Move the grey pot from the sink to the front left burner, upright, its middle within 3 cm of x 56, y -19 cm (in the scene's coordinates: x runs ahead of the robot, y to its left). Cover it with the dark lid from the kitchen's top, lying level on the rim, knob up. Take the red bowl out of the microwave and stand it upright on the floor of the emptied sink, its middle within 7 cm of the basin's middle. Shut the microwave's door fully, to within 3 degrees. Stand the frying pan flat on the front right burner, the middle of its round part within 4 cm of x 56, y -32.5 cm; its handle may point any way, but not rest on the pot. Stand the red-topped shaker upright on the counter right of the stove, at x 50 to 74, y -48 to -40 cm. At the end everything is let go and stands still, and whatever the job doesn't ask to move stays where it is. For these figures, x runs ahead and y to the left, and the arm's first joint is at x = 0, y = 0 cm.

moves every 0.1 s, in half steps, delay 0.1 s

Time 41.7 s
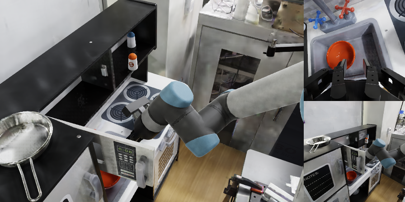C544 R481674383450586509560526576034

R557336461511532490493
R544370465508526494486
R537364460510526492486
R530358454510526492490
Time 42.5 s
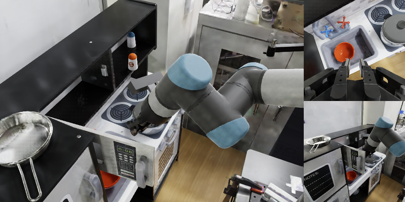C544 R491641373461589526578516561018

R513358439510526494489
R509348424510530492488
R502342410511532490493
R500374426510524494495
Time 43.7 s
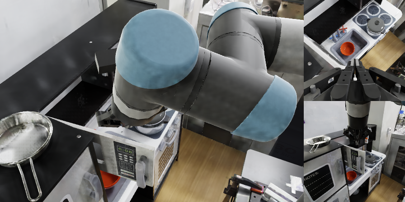C544 R489599341483588545594502533001

R485458451505512497499
R493474471502506499499
R495484486
R498490493
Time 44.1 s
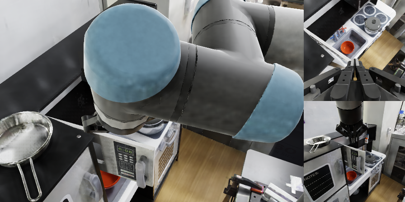C544 R487594334487587548596500528001

R499494498
R499496498
R500498500
hold
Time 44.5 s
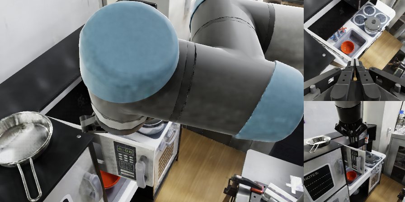C544 R486593334487587548596500527001

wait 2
R498506491
R494514482
R490520473
R490526467
R489530462
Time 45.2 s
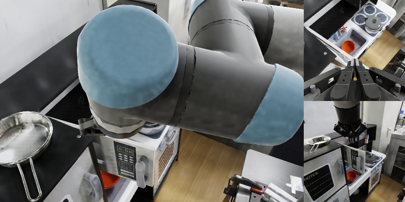C544 R486593332486587548596500527001

R490528467
R493534478
R497540489
R500546498
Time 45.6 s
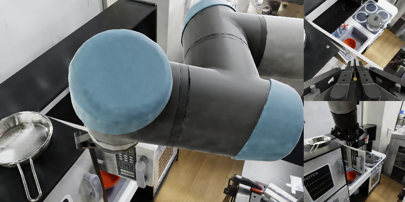C544 R485596328486587548596500528001

R503550505
R504552509
R503550511502498500499
R505544512
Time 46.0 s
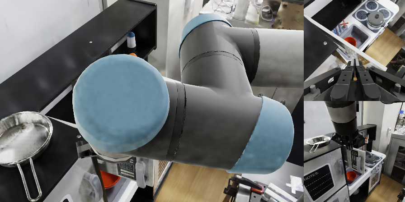C544 R484602328487587548596500528001

R507532520
R511522530500496500499
R513514540500494500499
R514508545500492500499
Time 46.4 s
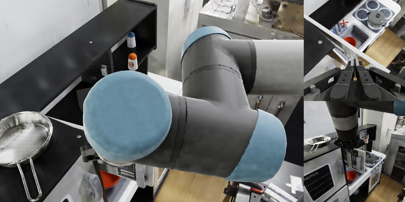C544 R485606330486587548596500529001

R515506549500492500499
R515504549500492500499
R515504549500492500499
R513502540500494502499
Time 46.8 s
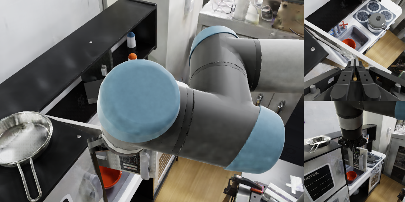C544 R486607335484587548595500532001

R511502540500494502499
R510502542500492502499
R509502546500492500499
R509502548500490500499
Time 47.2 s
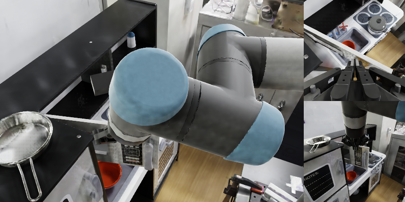C544 R487607340482587547594500535001

R509500548500490500499
R507500547500490500499
R504500548500490500499
R502500550500490500499
